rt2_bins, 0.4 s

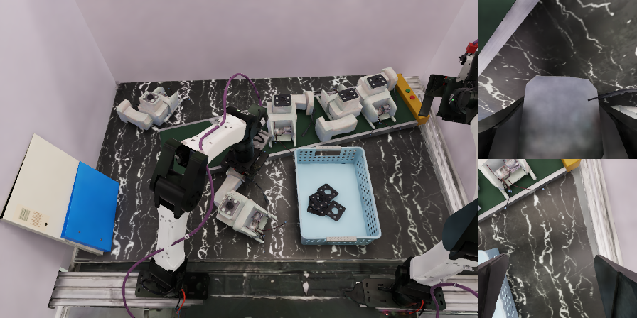R 399 -395 262, 68 -16 -72, -23 -97 0, 89. L 310 134 50, 0 -2 -100, -50 -87 2, 59. Camera -182 65 968, 52 7 -85, 5 -100 -5

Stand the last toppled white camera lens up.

0 128 128 128 128 128 128 7 130 127 121 128 128 128 99
